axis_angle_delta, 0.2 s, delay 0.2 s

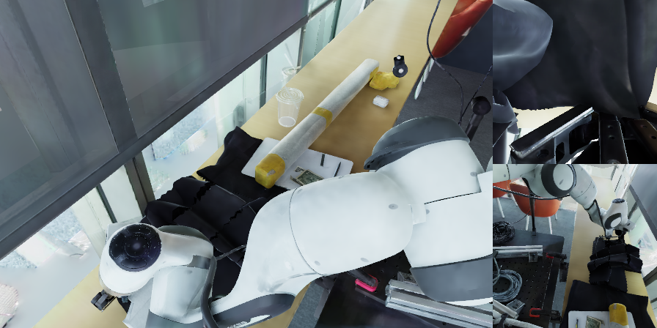R 733 419 25, 47 1 -89, -2 100 -1, 0. Camera 298 551 747, 40 -60 -69, -83 -55 0

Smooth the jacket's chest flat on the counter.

position: -3.2 0.2 0.2; rotation: 0.02 0.96 -0.27 1.7; gripper: 0.0
